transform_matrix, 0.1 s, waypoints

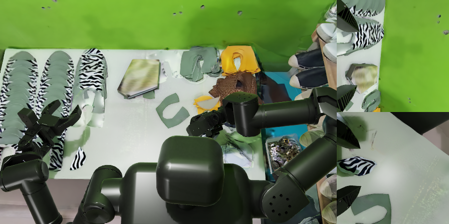R 260 -67 90, -9 31 -95, 87 48 8, 72. L 351 424 201, 87 -38 -32, -29 -91 29, 94. Camera -24 45 1207, 32 1 -95, 1 -100 0
right matrix: -0.483 0.871 -0.087 0.260 0.817 0.484 0.313 -0.067 0.315 0.080 -0.946 0.090; gripper: 0.072
left matrix: 0.400 -0.295 0.868 0.351 0.158 -0.911 -0.382 0.424 0.903 0.289 -0.318 0.201; gripper: 0.094

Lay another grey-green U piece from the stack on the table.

right matrix: -0.492 0.867 -0.084 0.260 0.810 0.491 0.320 -0.066 0.319 0.089 -0.944 0.090; gripper: 0.073
left matrix: 0.381 -0.295 0.876 0.446 0.453 -0.767 -0.455 0.358 0.806 0.570 -0.159 0.174
